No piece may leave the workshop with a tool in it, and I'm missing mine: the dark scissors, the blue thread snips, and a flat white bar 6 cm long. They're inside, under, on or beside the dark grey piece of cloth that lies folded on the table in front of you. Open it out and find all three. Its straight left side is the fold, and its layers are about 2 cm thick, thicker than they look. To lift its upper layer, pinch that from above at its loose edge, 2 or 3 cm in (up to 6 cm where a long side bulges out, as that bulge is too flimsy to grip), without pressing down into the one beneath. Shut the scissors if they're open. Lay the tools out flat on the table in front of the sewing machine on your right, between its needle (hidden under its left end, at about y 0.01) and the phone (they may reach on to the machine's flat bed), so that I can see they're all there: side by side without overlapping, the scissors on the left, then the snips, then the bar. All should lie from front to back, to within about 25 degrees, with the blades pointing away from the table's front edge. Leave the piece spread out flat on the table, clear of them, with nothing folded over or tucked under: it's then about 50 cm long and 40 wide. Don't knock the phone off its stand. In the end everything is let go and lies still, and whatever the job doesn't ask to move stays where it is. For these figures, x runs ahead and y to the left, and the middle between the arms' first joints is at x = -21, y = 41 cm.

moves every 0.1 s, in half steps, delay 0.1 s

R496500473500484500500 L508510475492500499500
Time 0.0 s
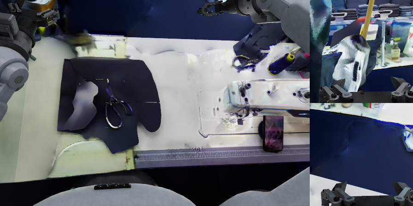C570 R570657388479584550594503535090e611560268 L438657383505529595600500495090e387662237

R491498445501468498500 L516520448484500498500
R494498433501464498500e508474462 L524518438484500498492e477480487
R490496432500462500500e495464468 L524518438484500498492e469470490
R496498432499462497500 L522520438482500502491
R496500432499462497500 L524520438483500500495
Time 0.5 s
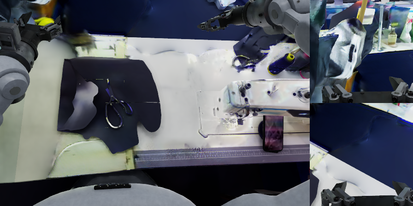C570 R568656374466584542579501561090e613556261 L441663370505543590600497496083e384659234

R494498433499462497500 L526520439484502498493e479478494
R491496434501464498500e499480476 L524520438484502498495e473468498
R491496434501464498500e498482478 L519518439483500500493
R494500431499462497500 L524518438481500499495
R493498435498462499500 L524520438482500497493e478470507
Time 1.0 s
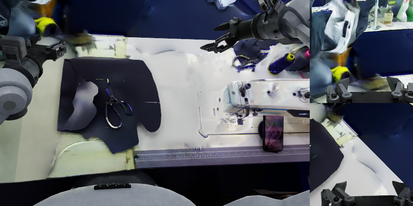C570 R565656357455585528553500585090e615554254 L446669354505558581600495497074e380656233

R494498433501462498500 L521518440483500500495e474462507
R491496434501462498500 L519520439483502500494
R490496432498462499500 L523518440484502498500
R493496435500462500500 L519520439481500499495e482468512
R493498435501464498500 L524522438480500497500e478458517
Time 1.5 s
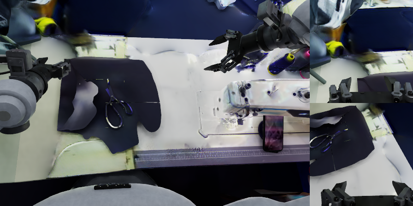C570 R563655339450586510519500598090e617553250 L452675338507571570600492499066e377651234

R492498432501464498500 L516518442483500500495
R490496432500462500500 L519522439481500499500
R494498459498478499500 L522522438482500497495e487470516
R498500489 L523520440482500497500e484462519
L522524442481502499494
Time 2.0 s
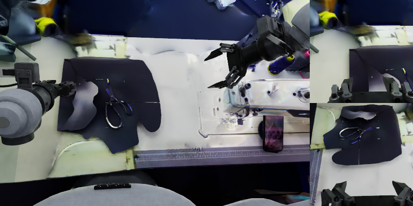C570 R561655326449586497493500600090e618553247 L457682322508583556599489501059e374643238

L529526447479500498500
L534528455482500497500e495458545
L526524471487502501500
Re490490503 L524524477487500499500
Re490488503 L514514491494500500500
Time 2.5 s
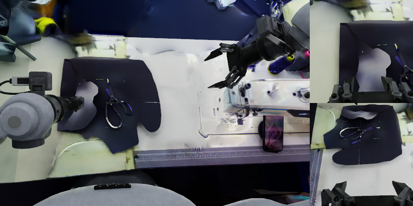C570 R561655326450586496493500600090e618553247 L465688310510590542599487503055e373636246

L510512495496500500500e500476523
L515512495494500500500e502472529
L512512496
L512510496496500500500
L512510496e502478522
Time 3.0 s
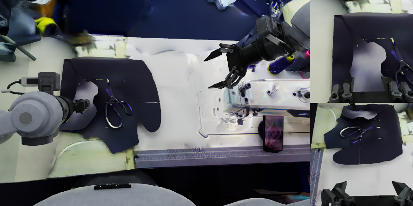C570 R561655326450586496493500600090e617552248 L468691308510592538599487504055e374633252

L511510498496500499500e500468523
L508510497496500500500
L505510498
L505506498e501484513
Re493492502 Le497480507
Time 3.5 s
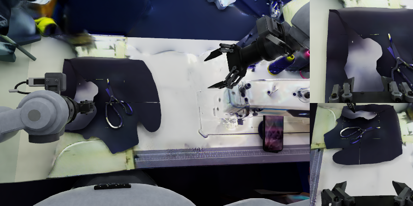C570 R561655326450586496493500600090e616551248 L472693308511593535599487504055e375630256

Re493492502 L497500501
hold
hold
hold
L503524503
L509548505498498499500
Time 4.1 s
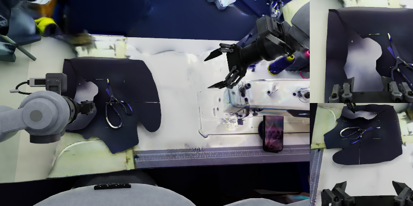C570 R561655326450586496493500600090e616551248 L472694308511593535599487504055e375628257

L509558504
L507552509e509496516
L505542510e506486517
L499532513
L500518506499500502460
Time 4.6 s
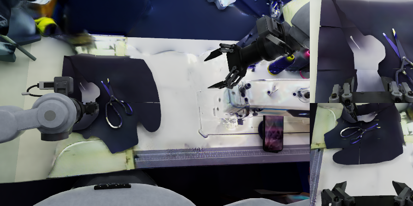C570 R561655326450586496493500600090e616551248 L474705311511593535599486505055e377629259

L498512499499500502460
L502510494498500499460
L497512490497500501473
L493512491497498503486
L492510493497498503491
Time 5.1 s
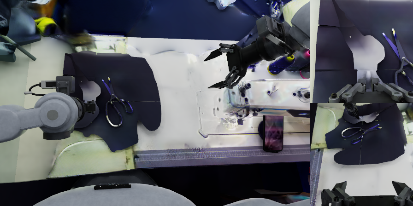C570 R561655326450586496493500600090e616551248 L475706312512593536599485504010e377630260

L496508494497500501491
L498506495497500501491
L493490495
L489472496
L483454500501500498491e478456489
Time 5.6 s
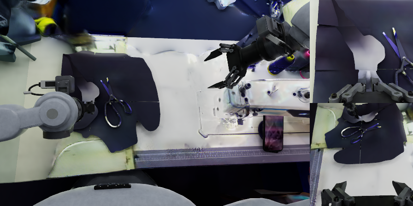C570 R561655326450586496493500600090e616551248 L473705311510594534599487506010e377628259

L481444504504500495491e472446483
L473438504505502493491
L466438504504502491491
L457438507505500487491
L450440506504500484491
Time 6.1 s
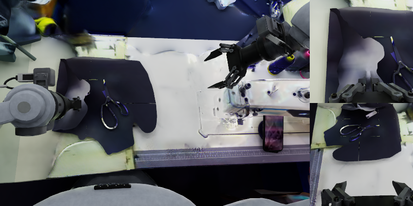C570 R561655326450586496493500600090e616551248 L467695310514593533598483505010e370619252

L467462507504498491491
L491482507
L507492503
L505492504
L505492504
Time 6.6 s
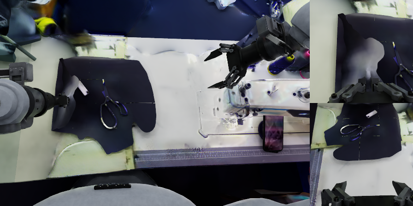C570 R561655326450586496493500600090e616551248 L460688310520592534597476506010e364613240

L505492504
L505494504
L503496503
L501498503
hold
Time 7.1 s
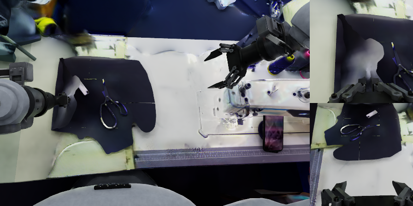C570 R561655326450586496493500600090e616551248 L460687310521592534597476506010e364613240

hold
hold
R475512492501512498500 L477488500503500499491
R448524484500522494500 L453478499504500495491
R435530468497524492500 L436480499504498495491
R435530468496524494500 L434486498503498497491
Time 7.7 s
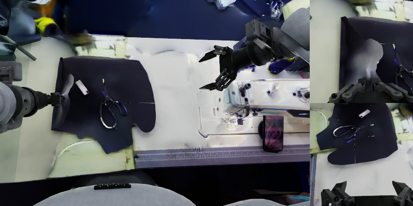C570 R557657326451587502502499600090e615549247 L456685310523591536596474504010e362610233

R437532469496524494500 L432496497503496497491
R436532471497524492500 L431504497503496497491
R436530471497522492500 L432516493502496501491
R435532468496522494500 L435524492502496505491
R435534468496524494500 L439532491
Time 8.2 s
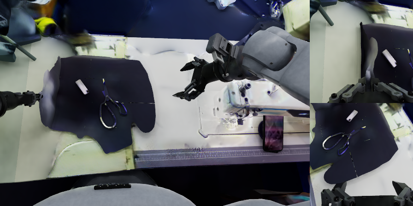C570 R541664321459590512527499596090e611545247 L440683310525588541596471504010e360603213

R436534467495522492500 L442540490500498504491
R438532467495522492500e440472545 L444548489500498506491
R437532469494522493500e427468549 L449554487500498506492
R439534470494522493500 L452566486498496510492
R439534470494522493500 L450580479496494511492
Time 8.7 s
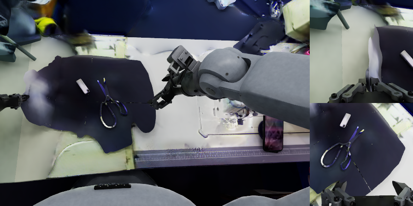C570 R526672316468593519550500586090e599539257 L428689312522586546597474502009e361599204

R437534469493522495500 L453592477493496512492
R436532471493522495500 L453606477489498513492
R435532473494522493500e414498555 L458602475489498511526
R435532473494522493500e421510555 L477586470487498506526
R437532475493524495500 L506508474493500497520
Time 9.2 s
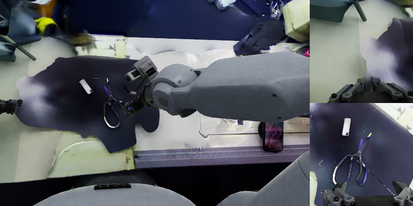C570 R509680309479596521571500570090e579539273 L419702310514588546598482505021e361599205

R433530478495524496500 L498466484498500499506
R438526482495520496500e499580581 L504452491501500503510
R448522484494516498500e580658610 L514454497500500504510
R450518480492516503500 L517460500500500504507
R463510484494508504500 L510476502
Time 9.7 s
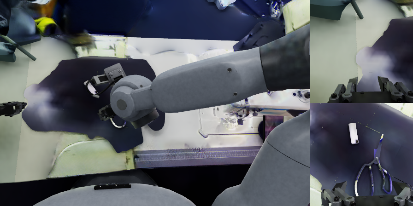C570 R497687305489597521584498554090e575556290 L421695307513589544598483506042e361598203

R481502495e523562524 L513482501499500502511
R495500502e527552515 L513484501499500502510
R495502496 L516482504502502501507
L510486502
Re516534508 L508488501499500502500
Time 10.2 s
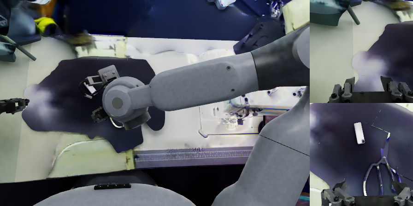C570 R493688303488597519585500552090e581570296 L423690308511589545599485506052e361599204

Re520546510 L508488501
R497502497 L511488500
L511488500499502502500
Re516540508 L506492500
Re516540508 L504498500
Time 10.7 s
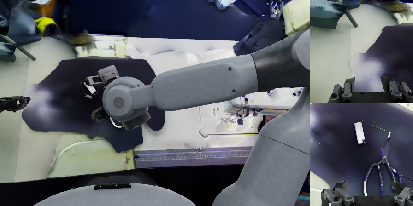C570 R493688303488597519585500552090e583575297 L425686309510589544599486505052e361600205

hold
hold
hold
hold
hold
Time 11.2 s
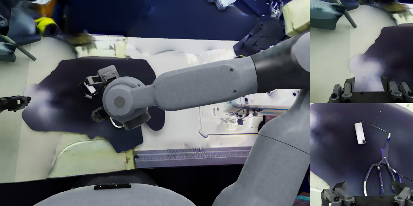C570 R493688303487597519585501552090e584578298 L425686309510589545599487505052e361600206

hold
hold
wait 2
R513516516499500497500
R524534531498500495500
R529544535496502494500
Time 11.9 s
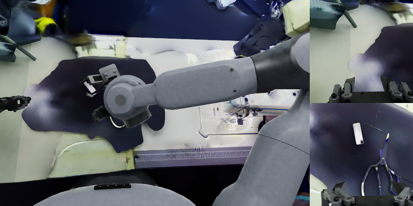C570 R495690306489597519585500553090e585581298 L425686309510589544599487505052e361600206

R526546534e518542503
R514550525e512550507
R504552512
R499542504
R497534503
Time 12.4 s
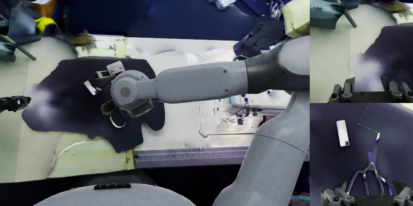C570 R499702312491598518585499552090e587589299 L425686309510589544599487505052e361600206

R497520501498500499460
R500508500498500499460
R499500497500500500460
R499500497500500500460
R499502497500498500460e503508499
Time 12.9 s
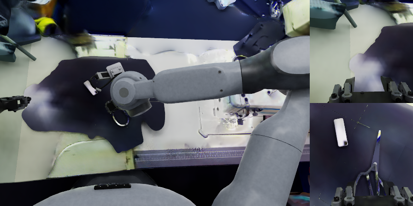C570 R498705313491598518585499552053e586591300 L425686309510589544599487505052e361600206

R500502496500498500460e503508499
R500500496498500499460
R501482498
R500464500
R498438506
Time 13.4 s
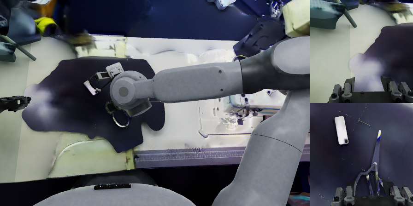C570 R499703312492598516585499552052e587591300 L425686309510589544599487505052e361600206

R497424503
R496448505
R499482504e508500495
Re507510498
hold
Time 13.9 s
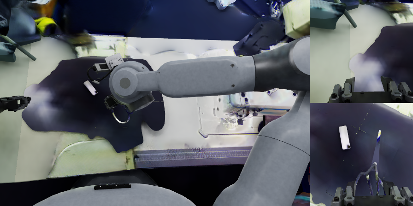C570 R499693313491598517585498552052e589585298 L425686309510589544599487505052e361600206

hold
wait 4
R527500491502498501490 L526500499
R555500480502496501490 L551500501498498499500
R567504470 L568498501
R567502472497496501490 L565494504
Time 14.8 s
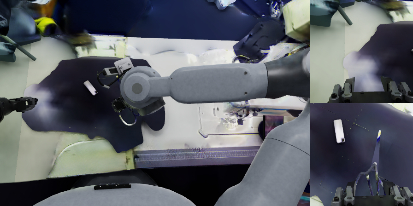C570 R506693310491598518584498554052e597586294 L432687308509590543599487507052e360603212

R567502472497494501490 L566494502501502498500
R568500475500496500490e562484445 L566496502
R565502471500496500490e557480443 L565496504501500498500
R568500475500494500490 L565496504
R568502473 L565496504499502497500
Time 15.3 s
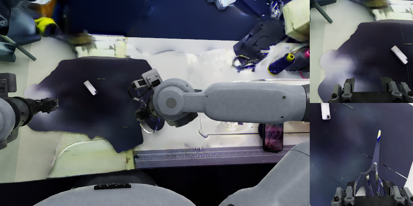C570 R523693304489598517582499558052e613585280 L448687308510590543599486507052e362610230

R567502472500498500490 L565496504
R564504469500496500490e550490421 L562496505
R562504468499496502490e548488416 L562498505501500498500
R565504470 L561500502
R564508469 L561500504499498497500
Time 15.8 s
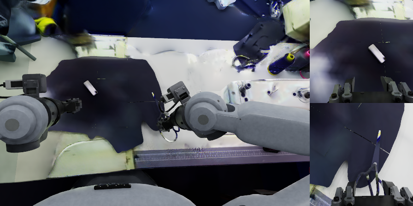C570 R540694297489598517579499561052e628585259 L465687308511590542599485506052e369617249

R562508466e518454421 L562500505
R565508465500504500490e511448421 L562500507e544494575
R565510465500508500490 L562500505e548482576
R561512464500508500490 L557500507
R559514463499508502490e490440436 L558502505497500501500
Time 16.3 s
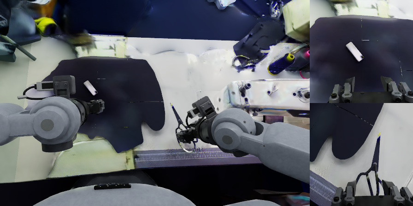C570 R555696290489598517580499559052e634579239 L479687308512590541598483507052e379619267

R560514461499508502490e460392470 L560502506e561480569
R572512464499508497490 L561502509e564468568
R570512463497508497490 L558502510501502503500
R570512469498512499490e452424496 L562502507
R572512474500516500490e455434500 L562502507e572472553
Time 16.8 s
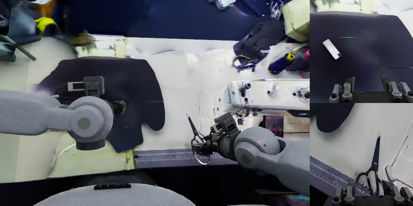C570 R572700280488598518584500554052e626559228 L497688308512591540599484507052e396616285

R578512475499520497490 L562502507499498502500e573460550
R574512475499524497490 L558500512
R577510483501524498490 L558504510499500502500
R577508483500524500490 L559504508e571468532
R580506486501524498490 L561506509e574460531
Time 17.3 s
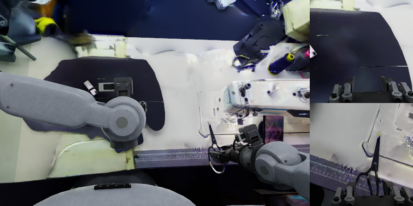C570 R587703274491598519592501540052e619548227 L511689308511592538599486506052e413613295

R579506485501526498490 L559504514501500503500
R569510510501524498490 L554510510
R561514532501520498490 L551510511
R535516554502512501490 L550514509e558492512
R518516565502506501490 L550518509e557492509
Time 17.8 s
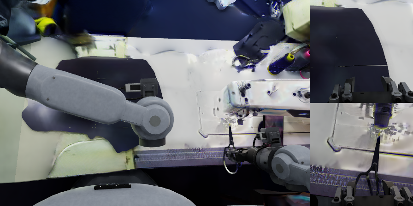C570 R604706275496598520598500520052e619549225 L528692309510592537599487506052e431609301

R506520556e526536521 L528508511
R506524539e522534521 L508502507
R504516517501502498515 L500500504
R506504507501502498515 L500500504
R504500501500502500512 L500500504
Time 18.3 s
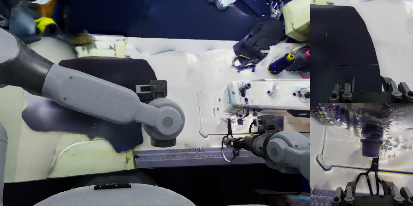C570 R605710285496598521598500518052e625557229 L533693309510592537599487506052e437608302

hold
hold
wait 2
R500476494
R500456489
R498464495
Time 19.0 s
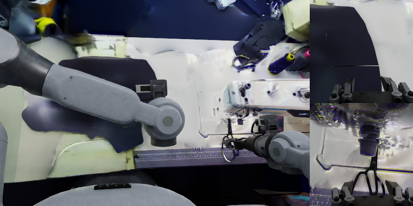C570 R606709284496598521599500517065e624555228 L533693310510592537599487507052e437608302

R495474496
R494472493
R496472494 Le502490501
R496478494 Le502488501
R496482494
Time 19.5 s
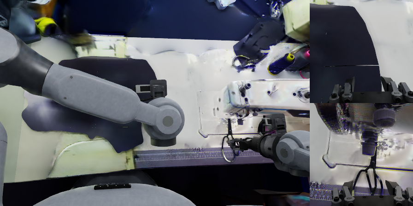C570 R606700283497598521599500517065e618547225 L533694310510592537599486507052e437608302

R495484496
R495484496
R495484496
R495484496
R497490497
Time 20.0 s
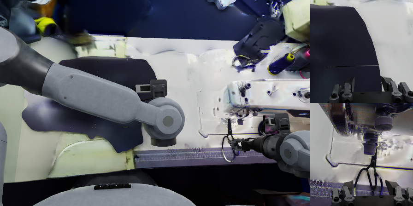C570 R605696282497598521599500517065e614543223 L533693310510592538599487507052e437607302

R498496499
hold
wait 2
L502518516
L507536531
L506546534
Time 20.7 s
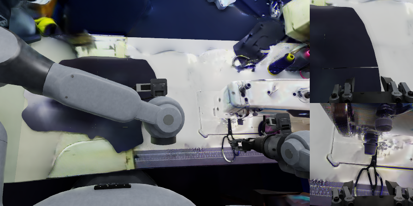C570 R605695282496598521599500517065e613542222 L533694311510592538599486506052e437607302

L507548533
L505546526
L503546520e504544495
L503538514e502542494
L499536508
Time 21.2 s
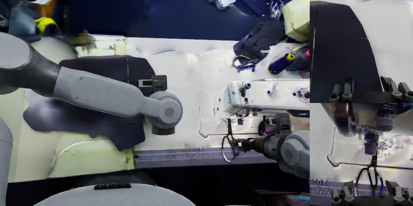C570 R605695282496598521599500517065e613542222 L535705319511592539599486506052e439614302

L494528500497498501460
L490526494497498503460
L488526487497500503460e499516497
L489520485497500503476
L485516488496500505488
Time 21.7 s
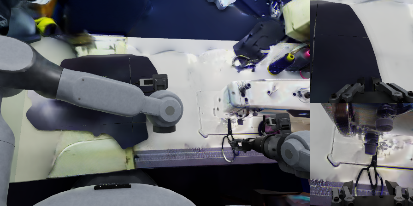C570 R605695282496598521599500517065e613542222 L537707321512591540599485506011e439617301

L487512490497500503492
L488512491497498503492
L488510493497498503492
R472498500498494499500 L486488492
R444494500498490499500 L485462494
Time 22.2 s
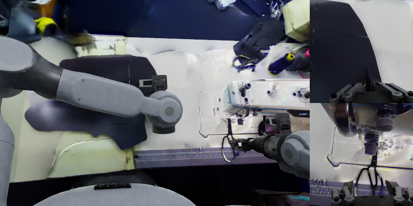C570 R604695282497598521598500517065e613542222 L536707320511592539599486507009e439617301

R430492499499488502500 L487442499
R430494499497488501500 L492430503
R440496500498490499500 L486428503504500495492
R441496503499490502500 L482426502505500493492
R452498501497490501500 L483434500503500493492
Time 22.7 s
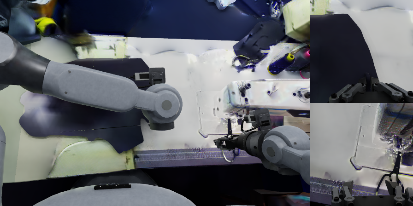C570 R589693283495598520596500526065e614542224 L531694319510592538599486508009e434610301

R455498504498490499495 L480436501504502491492
R451498505498492499495e500502528 L472432500504502491492
R454498503499492502500e497500531 L474438501504500491492
R457498507500490500500 L471440502506500490492
R455496511498490499500 L461440500507500488492
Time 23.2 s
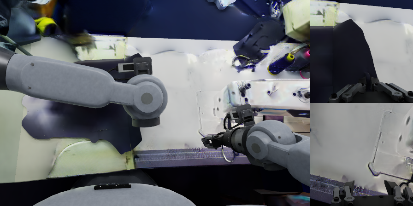C570 R577692284494598518594500533061e615544230 L524679319516590540598479508009e421604298

R454498508497488501500 L466442500505500487492
R454498512498486499500e489498545 L462446498505500487492
R450498513498486499500e480494557 L456446498506500485492e418484457
R461498513498488499500 L462456498505500487492
R457498516498486499494 L460460499507500488492
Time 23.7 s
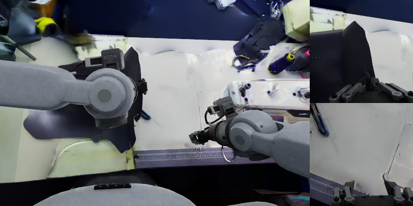C570 R566691287492598516590500543060e613544239 L513667319525587543595469508009e402601290

R450498524499484497494 L449458498506500485492
R465498519500488500495e466486549 L464470499504500489492
R465500519500488500500e457480550 L462472498504500489492
R458500526499486497500 L448470495505500487492
R466498521498490499500 L457476500504498491492e446524440
